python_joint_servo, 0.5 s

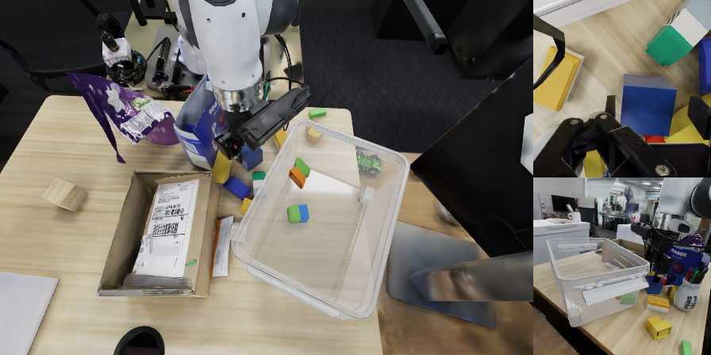R joints -9 0 29 -148 6 152 151, 429 162 63, 3 6 -100, 70 -71 -2, 69. Camera 753 194 554, -46 1 -89, 1 100 1
arm.servo_j([-0.149, 0.008, 0.501, -2.582, 0.103, 2.658, 2.643])
arm.gripper.move(0.069)

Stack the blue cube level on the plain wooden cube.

arm.servo_j([-0.148, 0.060, 0.495, -2.604, 0.056, 2.728, 2.693])
